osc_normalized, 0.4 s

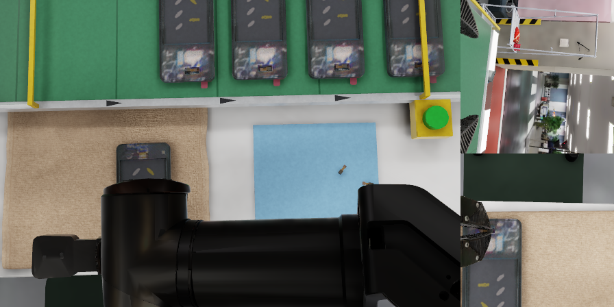R 298 -53 39, 0 18 -98, 100 2 0, 4. L 497 362 165, 100 9 -4, 9 -99 8, 94. Camera 341 -201 840, 12 2 -99, -2 -100 -3

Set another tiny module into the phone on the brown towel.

[-0.001, 0.005, -0.001, 0.000, 0.000, 0.000, 0.64, 0.000, 0.000, 0.000, 0.000, 0.000, 0.000, -1.00]
